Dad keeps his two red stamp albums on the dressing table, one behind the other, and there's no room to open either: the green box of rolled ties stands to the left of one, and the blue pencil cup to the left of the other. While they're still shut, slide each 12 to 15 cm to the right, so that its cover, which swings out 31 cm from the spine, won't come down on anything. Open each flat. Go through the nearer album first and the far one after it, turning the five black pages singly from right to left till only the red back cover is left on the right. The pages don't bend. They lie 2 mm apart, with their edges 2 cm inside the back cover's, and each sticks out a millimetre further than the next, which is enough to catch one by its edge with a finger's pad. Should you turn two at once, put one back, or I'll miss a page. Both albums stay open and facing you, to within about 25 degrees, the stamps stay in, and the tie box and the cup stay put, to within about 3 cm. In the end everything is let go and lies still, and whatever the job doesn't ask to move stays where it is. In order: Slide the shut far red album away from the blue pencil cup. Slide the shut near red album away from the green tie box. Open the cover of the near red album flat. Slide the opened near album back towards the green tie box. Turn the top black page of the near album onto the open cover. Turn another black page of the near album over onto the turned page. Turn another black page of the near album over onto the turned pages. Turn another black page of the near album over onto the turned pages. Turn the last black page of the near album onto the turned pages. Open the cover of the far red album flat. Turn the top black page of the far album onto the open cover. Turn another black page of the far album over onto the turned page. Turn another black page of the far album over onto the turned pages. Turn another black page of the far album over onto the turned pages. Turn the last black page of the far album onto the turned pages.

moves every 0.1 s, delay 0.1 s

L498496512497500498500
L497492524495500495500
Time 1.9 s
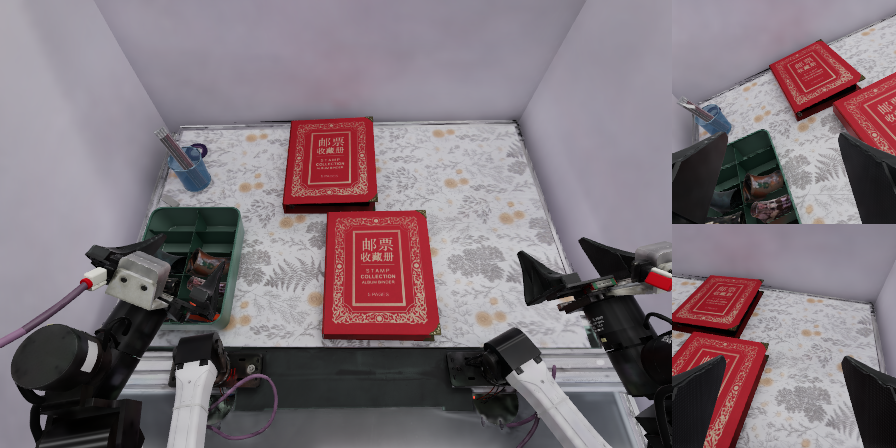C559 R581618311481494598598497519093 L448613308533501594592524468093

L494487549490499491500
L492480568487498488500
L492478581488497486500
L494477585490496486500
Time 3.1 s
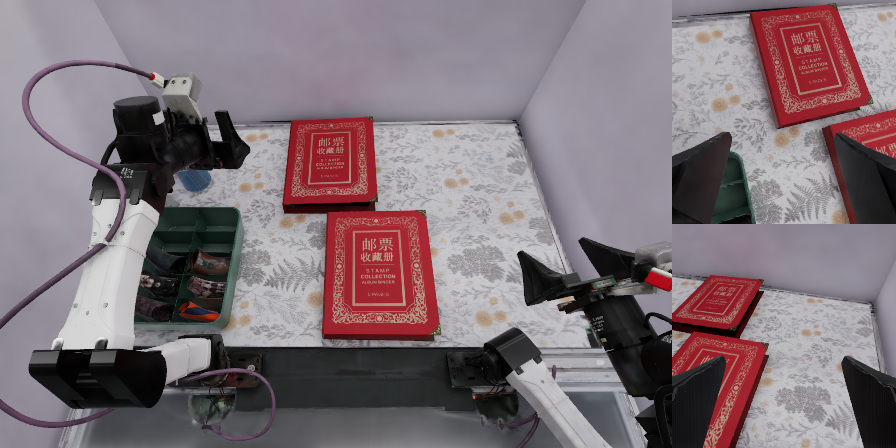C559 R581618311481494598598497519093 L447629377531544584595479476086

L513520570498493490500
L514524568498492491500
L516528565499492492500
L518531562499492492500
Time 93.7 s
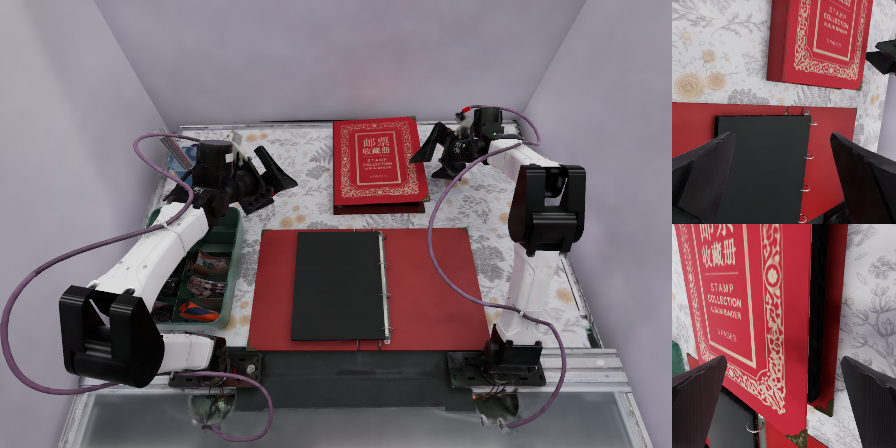C559 R559693411444564552575566499091 L468662375543560568574434512080

R500498500 L501452557517497485500
R500498500 L501462537513499490500
R500498500 L501470524510500493500
R500498500 L501476516508501496500
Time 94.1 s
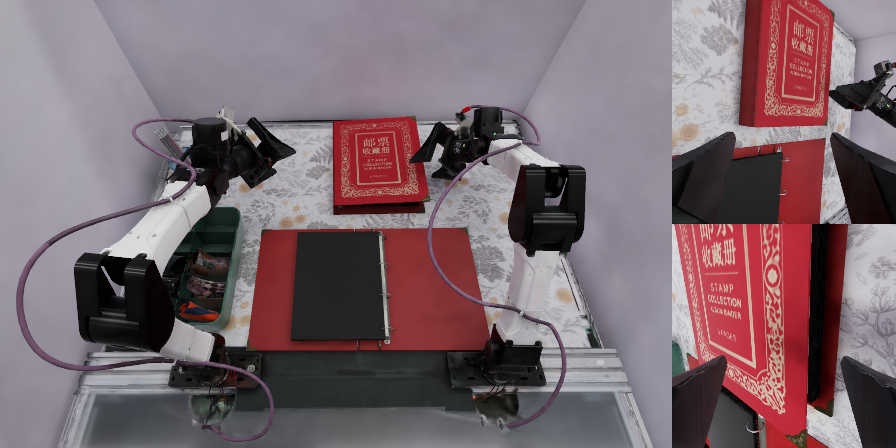C559 R559693411444564552575566499091 L468655389546548575565425509080

R500498500 L500480513507501497500
L500482512507501498500
L500482512507502498500
L499485510506501498500
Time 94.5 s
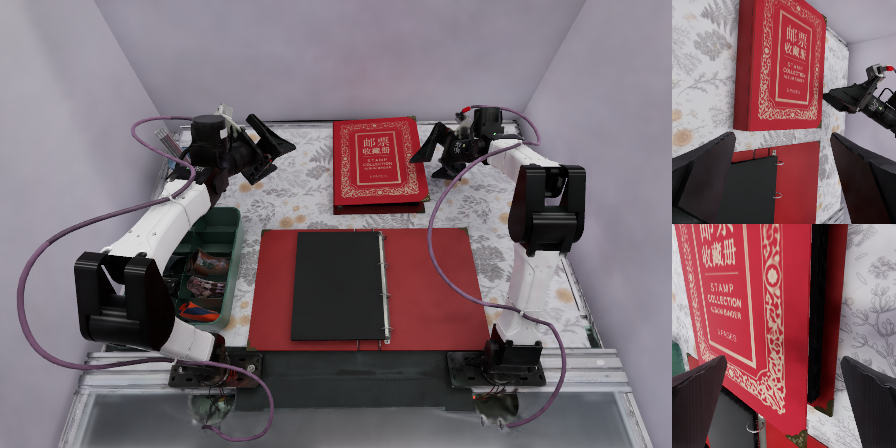C559 R559693411444564552575566499091 L468653390546546576564423507080

L499490507504501499500
L500496503
hold
hold
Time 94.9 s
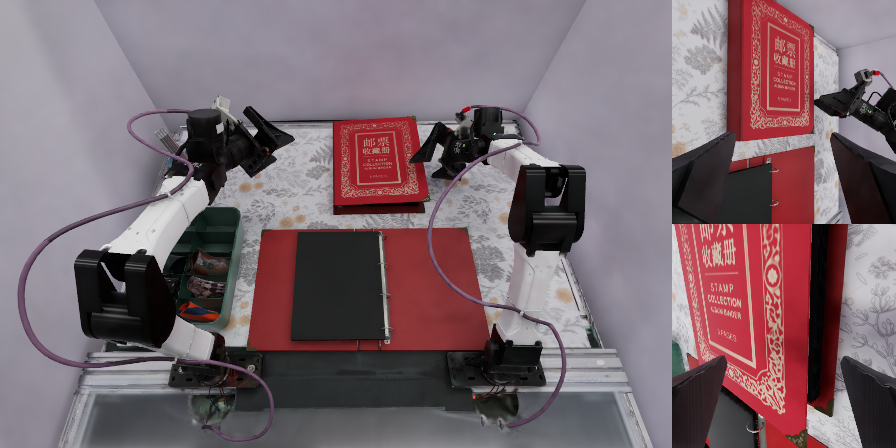C559 R559693411444564552575566499091 L468649393548541577563422503080

hold
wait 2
R492501499 L498501498
R484503499 L496501498
R480504499 L496501498
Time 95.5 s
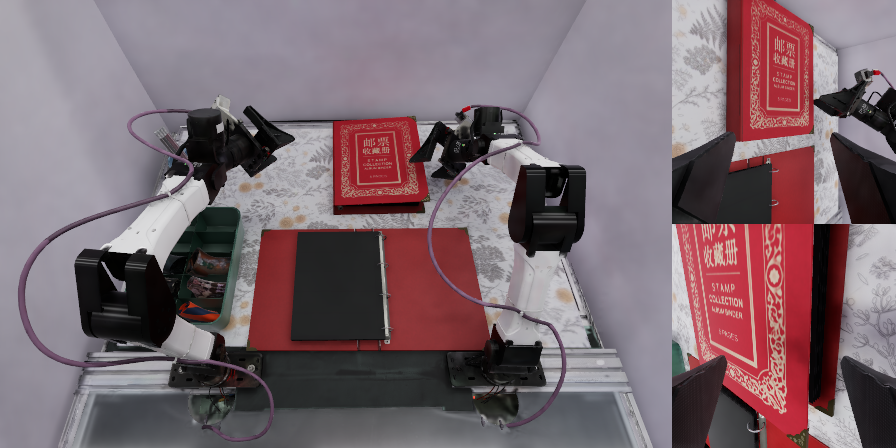C559 R558692411444564552575566499091 L468649393548541577562422503080

R478505500 L496501498
R482502502 L498501497
R485499503 L499502497
R489488503503503502500 L499502497
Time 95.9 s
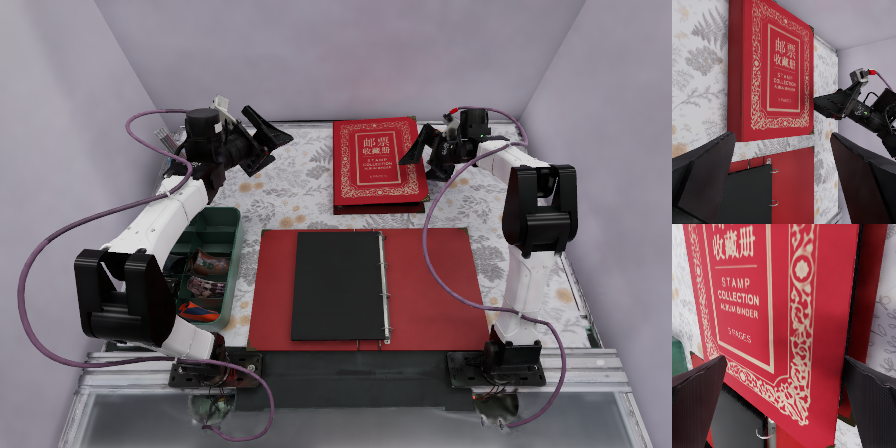C559 R551693410443565551575566500091 L467649393548541578562422503080

R491478503504504504500 L499501497
R486464502506504506500 L499502497
R481453503507504506500 L499502497
R472441503508505505500 L499502497
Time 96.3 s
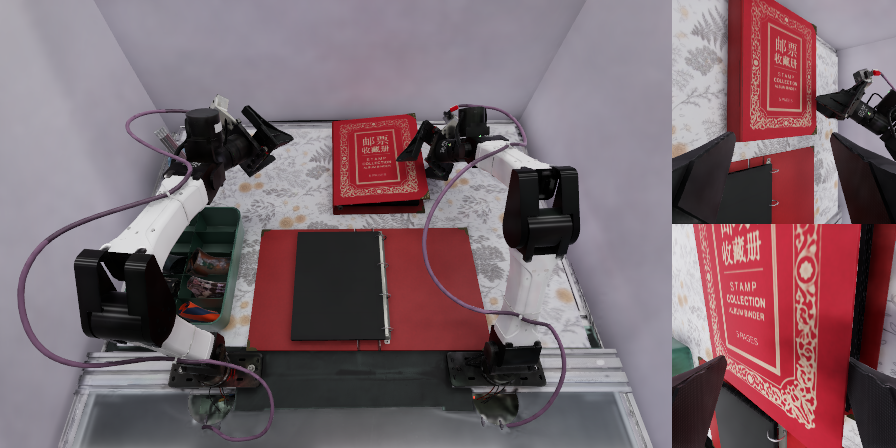C559 R549688410445563555574567498091 L467649393548541578562422503080

R464433502508506503500 L499502497
R455430502508507503500 L499502497
R449427503508507502500 L500501498
R444432503508508502493 L500501498
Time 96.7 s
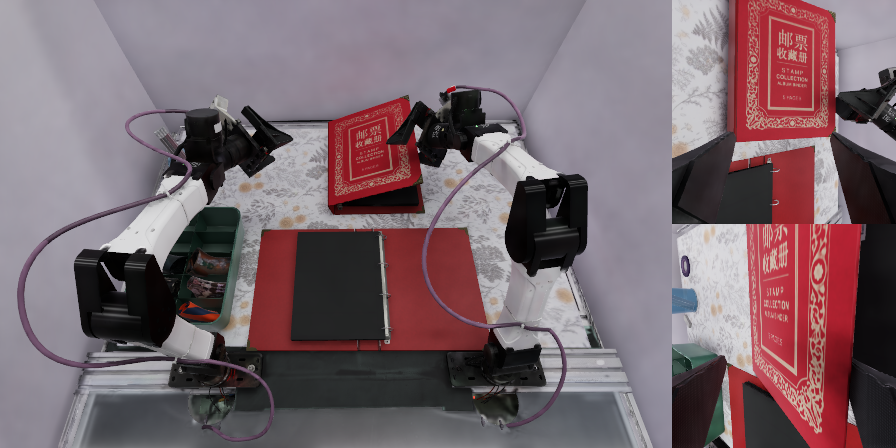C559 R539670410446557562573568500092 L467649393548542577562422504080

R443439504507509502493
R441451504506511503490
R439459505506513503495
R436472507506514504492
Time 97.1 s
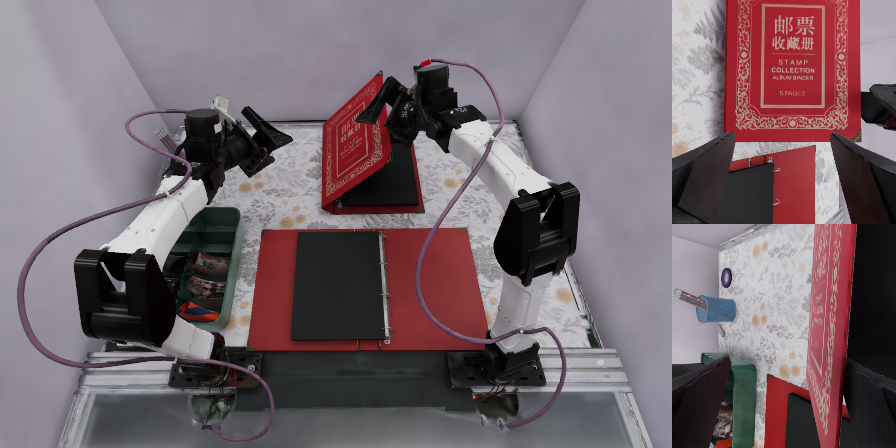C559 R518650409448550569572570504083 L467649393548542577563422503080

R433482510506515505495
R431501514505515505494
R431514518504516504500
R440519520504515504500
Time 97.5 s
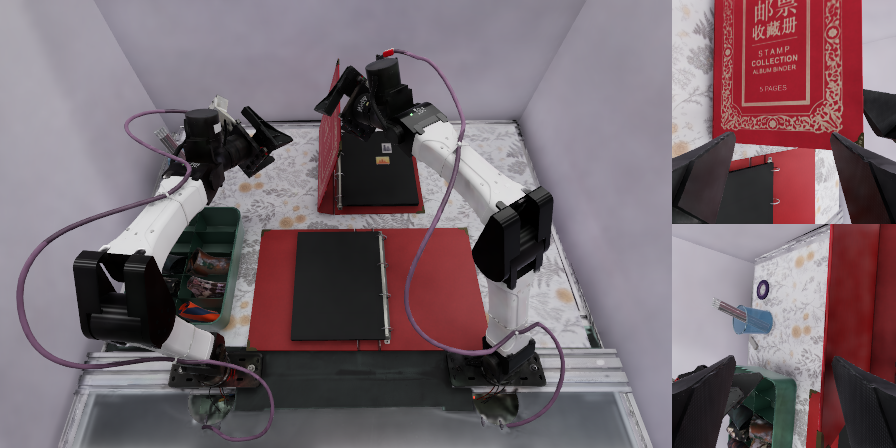C559 R494640405450541576568573505076 L467649392548542577563422503080

R450517520505515504500
R474511520504513503500
R491505520504510502500
R502502520504508502500
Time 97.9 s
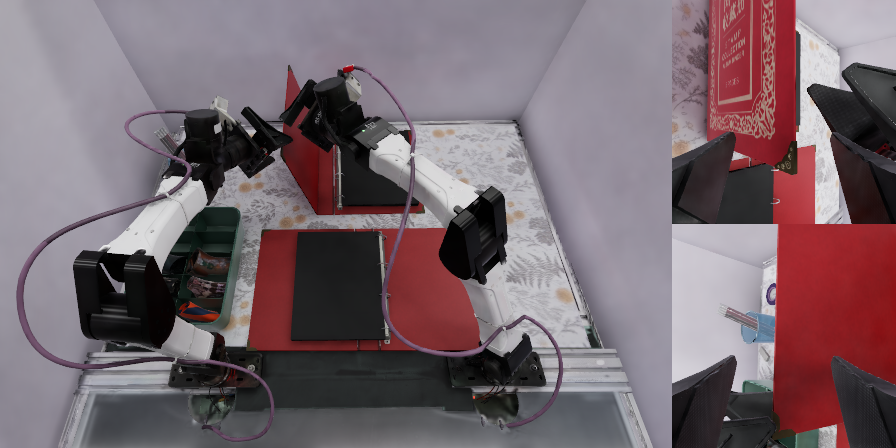C559 R476645405454539580567574502075 L467649392548542577563422503080

R505503520503507501500
R516502518502506501500
R528501517502505501500
R551502516500504498500
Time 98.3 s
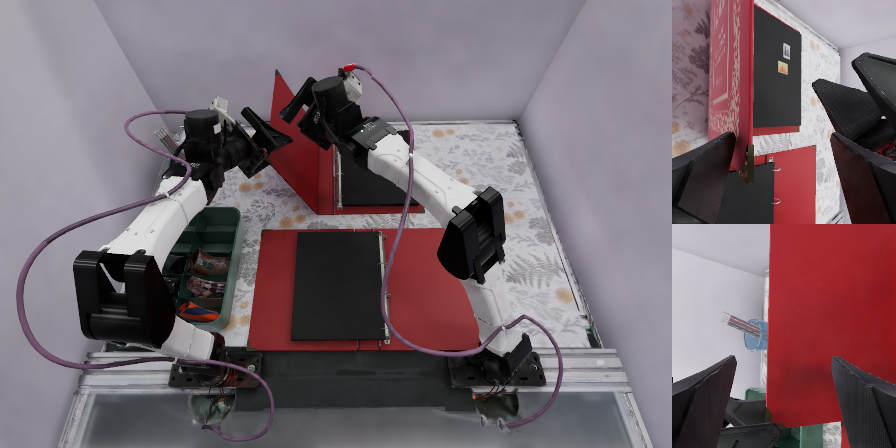C559 R477644407457537582566575501075 L467650392547542577563422504080

R570501511499502496500
R578505506497497489500
R577512502496493482500
R569531499492489475507
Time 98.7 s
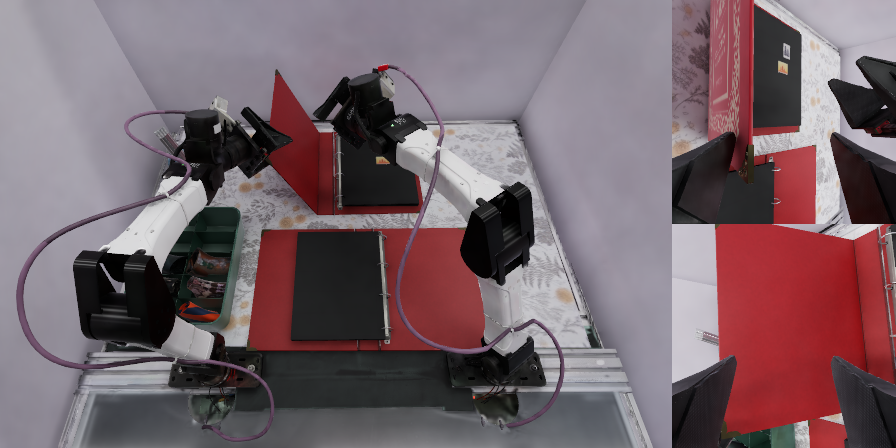C559 R499647412464543583570571493075 L467650392547542577563422504080

R564558494486487468507
R563576490481486465510
R566581490479486463505
R568585492478486463507
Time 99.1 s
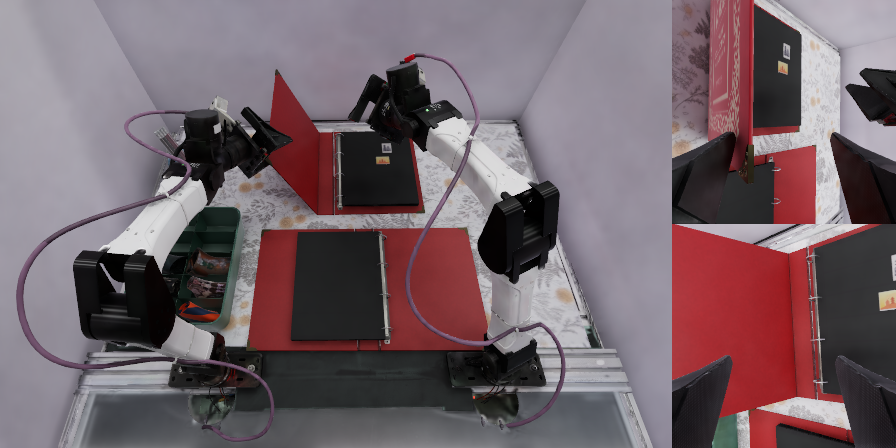C559 R520654413471557577586551494084 L467650392547542577563422504080

R569587493478487463500
R560576494481487468505
R551563494484488472500
R536550495489491480500
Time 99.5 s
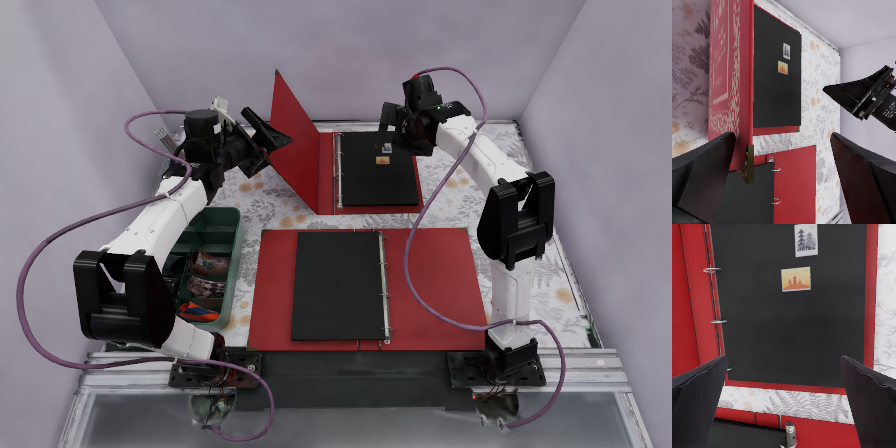C559 R539676412485577562597522496090 L467650392547542577563422504080

R524544497493494486500
R514533498495496491500
R510528497496497493500
R508522499497498495500
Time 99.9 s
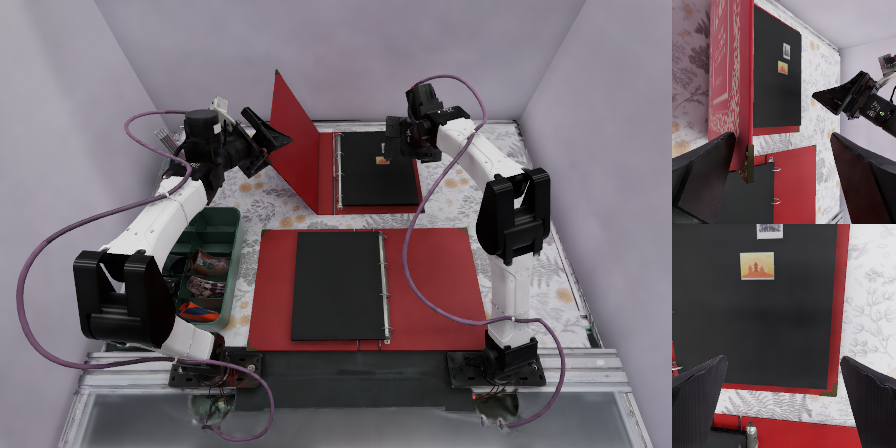C559 R545683411491581557599511500091 L467650392547542577563422504080

R507520500497499496500
R507520499496500496500
R507519499496500496500
R506518499497500497500
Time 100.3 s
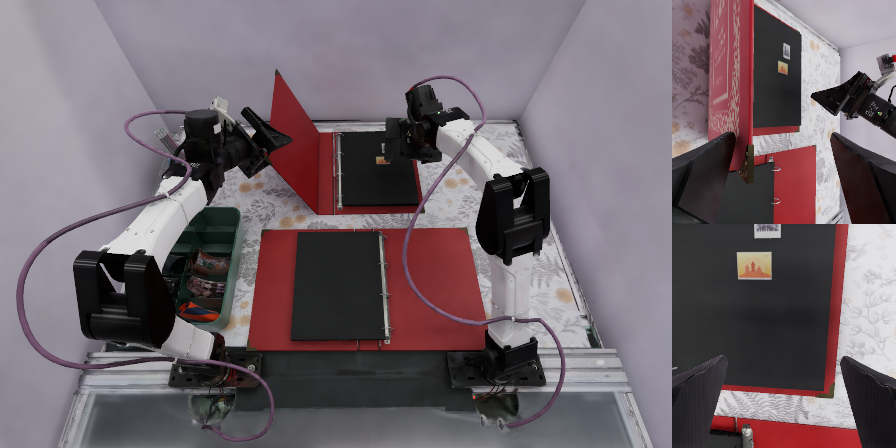C559 R546684411492582557600509501091 L467650392547542577563422504080

R505514499497500498500
R504507499
hold
hold
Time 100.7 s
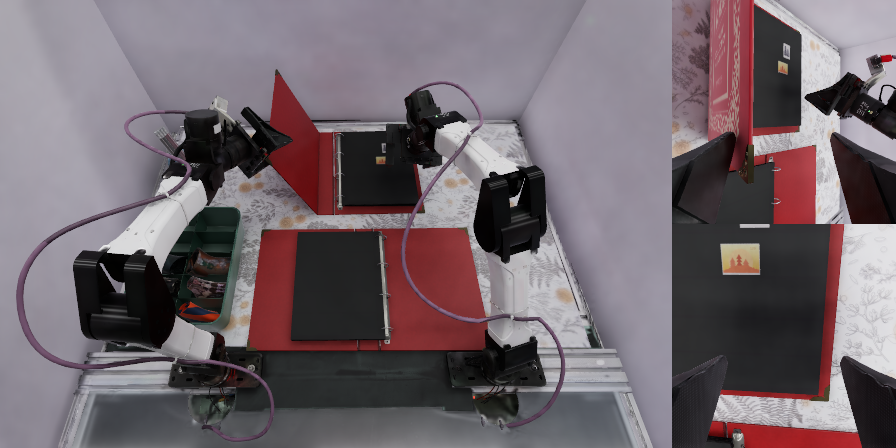C559 R547689410494583555600507501091 L467650392547542577563422504080

R499498500
R499498500
R499498500
R499498500
R499498500
R499498500
R499498500
R499498500
R499498500
R499498500
R499498500
R499498500
R499498500
R499498500
R499498500 L491506502498503502500
R499498500 L483512504495506505500
R499498500 L468526506491511511500
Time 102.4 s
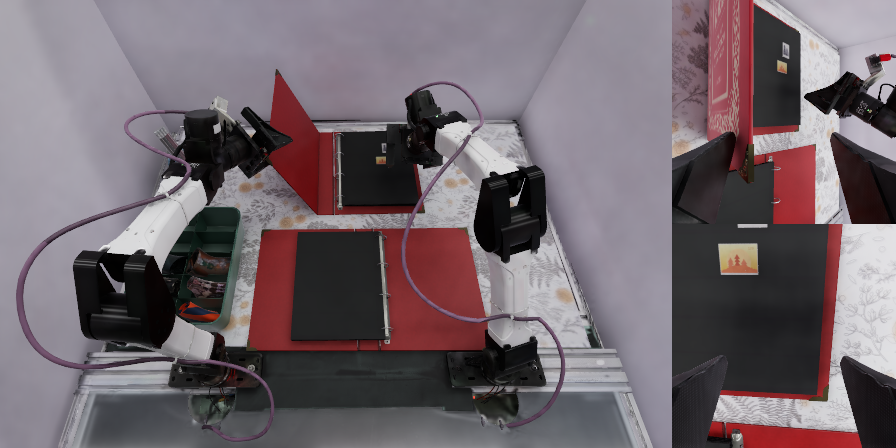C559 R548689410494584555600507501091 L466650392548542577563422503080

R499498500 L456539508486515517500
L453554503483517522500
L455563495481519524500
L464566488480518524500
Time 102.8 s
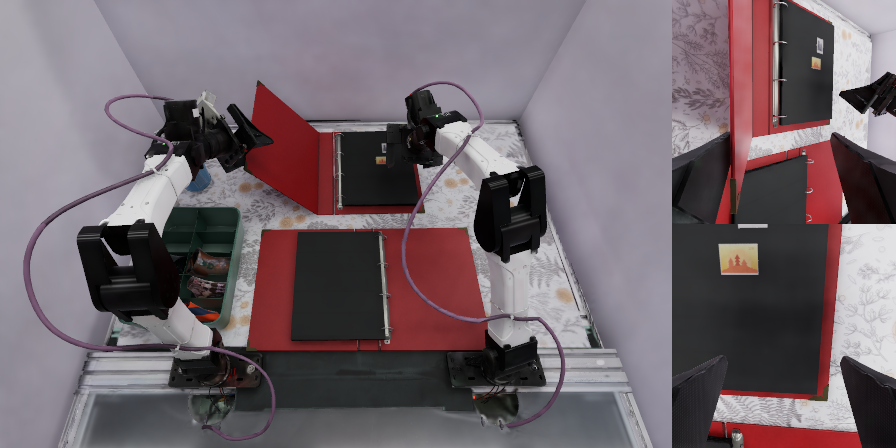C559 R548689410494584555600507501091 L452658399547555569573432504080

L469564485481517523500
L473561486482515523500
L472561487482513523500
L472561488482511523500
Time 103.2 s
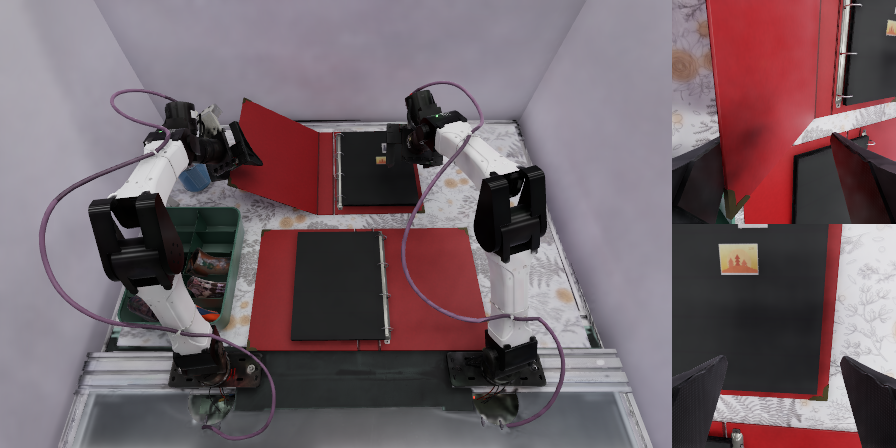C559 R548689410494584555600507501091 L442676399542574553586449503080

L472560488482509523500
L471552488486507521500
L470542489489506519500
L469528490493504515500
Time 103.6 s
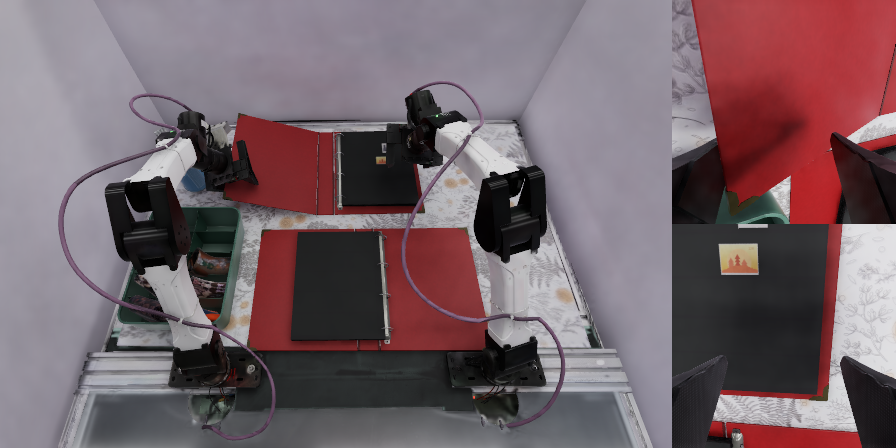C559 R548689410494584555600507501091 L435692398530587540594466502080

L468519491495503512500
L476511491495502508500
L484507491495502505500
L504506492495502502500
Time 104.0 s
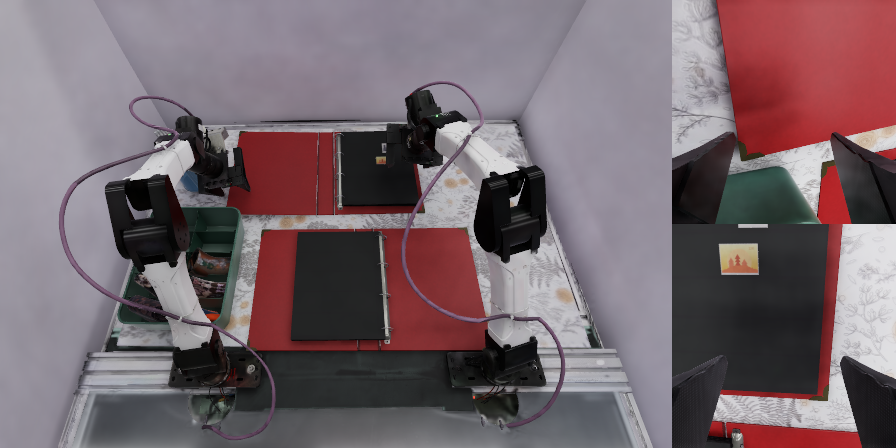C559 R548689410494584555600507501091 L429696398523589539597474501080

L519505492494502499500
L534508495493502495500
L546512497493502492500
R501509501497500500500 L549516499492501489500
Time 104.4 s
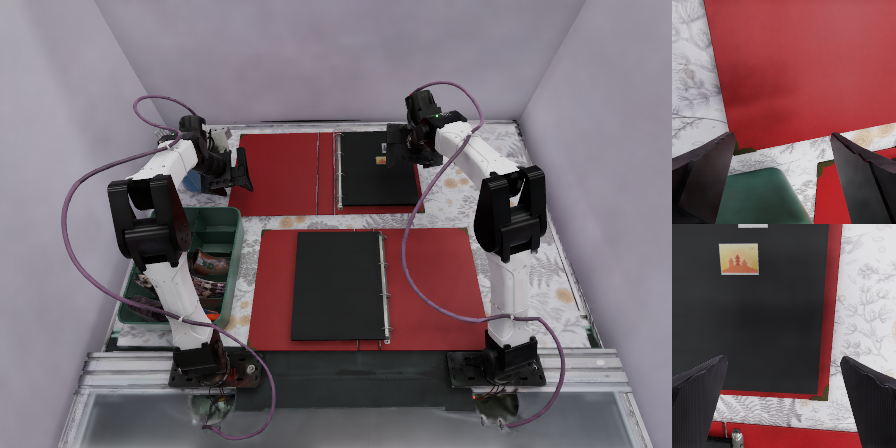C559 R548689410494584555600507501091 L433696398525589538596473499080

R502518501494500500500 L546517501492501489500
R503530501490500500500 L530517500493499491500
R505546499485500500500 L516515499495499495500
R508553496483500499500 L507513498496499497500
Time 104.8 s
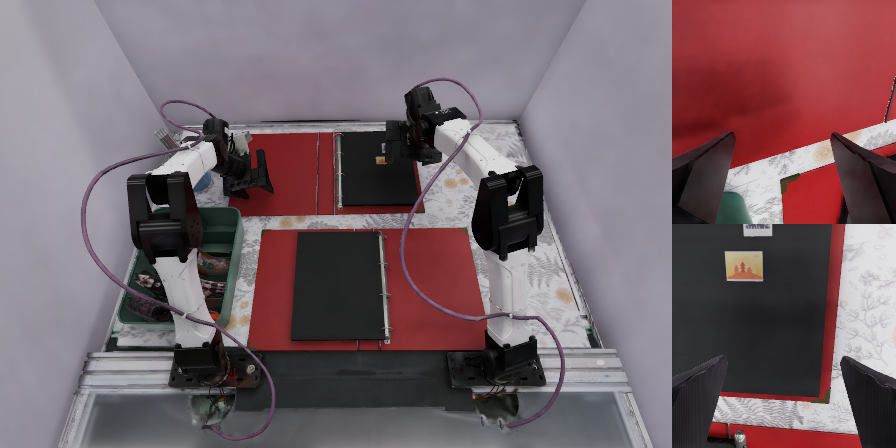C559 R547689412493584554600507501091 L445701399534588533593465498080

R509551493484500499500 L503514496496499499500
R507540492488500499500 L503517493495499499500
R504530494492500500500 L502520490494500499500
R501525496496500500500 L502522487493500499500
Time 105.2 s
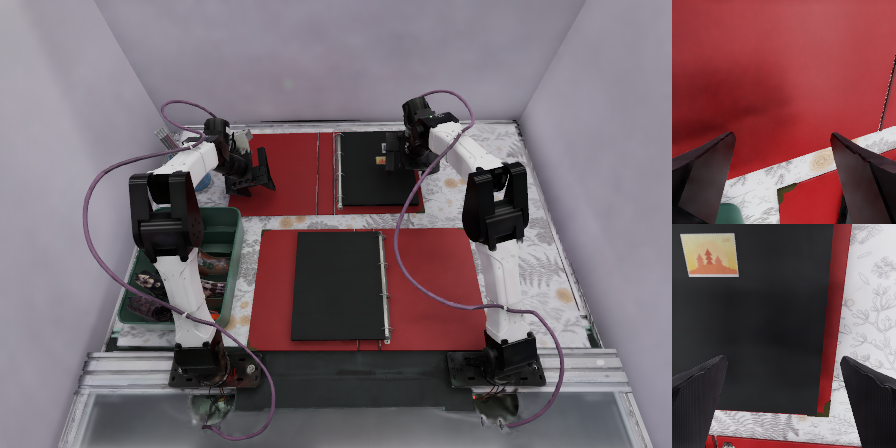C559 R549701412494590543600507500091 L446701401535586536593463498080

R501525498497500500500 L502524484492500499500
R500527498 L502524483492500500500
R500531497497500500500 L502523482492500500500
R500533495496500499500 L502523482493500500500
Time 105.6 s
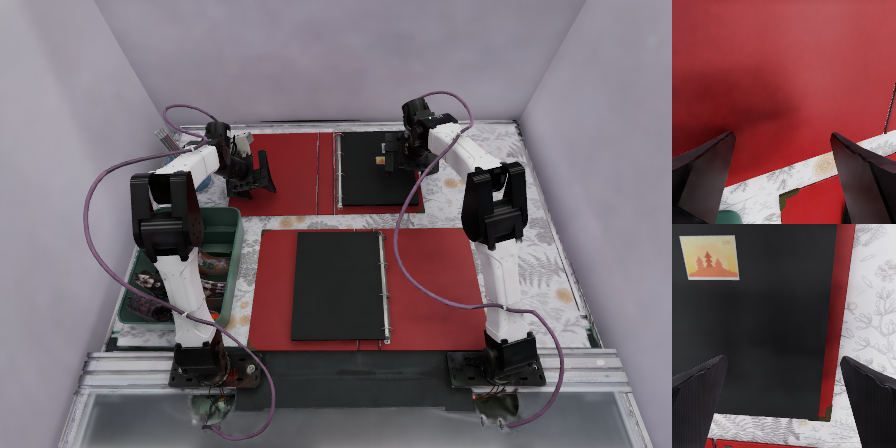C559 R548702412494590544600507500091 L446703400535586536593463498080

R499533494495500499500 L502523481493500500500
R496528494495500500500 L503521481493500499500
R494524494496499500500 L505521480492501499500
R490519494496499501500 L508521479491502498500
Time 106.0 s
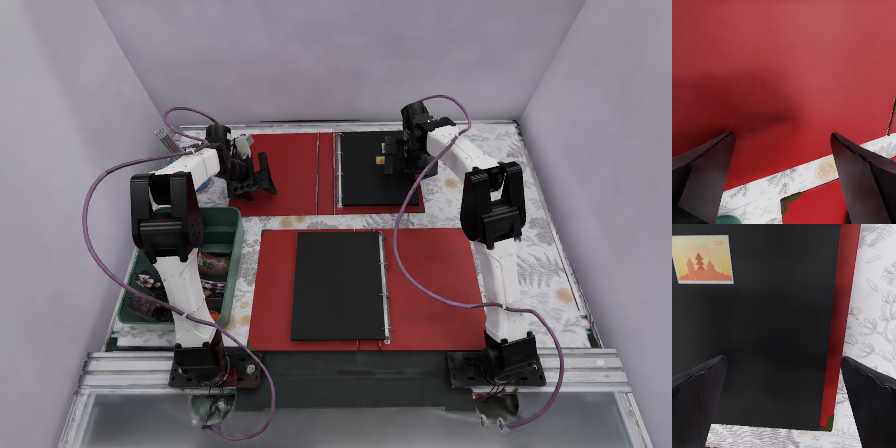C559 R548705412494590543600507500091 L446704400535586538593463498080

R486515495497499502500 L510521478490502497500
R484513495497499502500 L513521477489502497500
R485511496497499503500 L514521475489503496500
R488510497498499503500 L515522474489503496500
